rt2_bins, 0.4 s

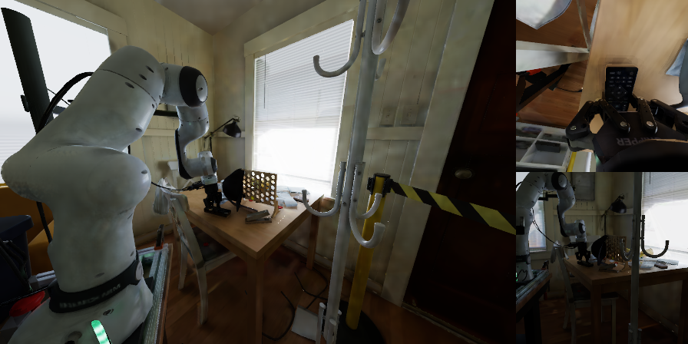R 307 467 21, 12 -16 -98, 73 68 -2, 55. Camera 176 -372 439, 42 88 -22, 90 -43 2

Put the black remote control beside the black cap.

0 128 128 128 128 128 127 213
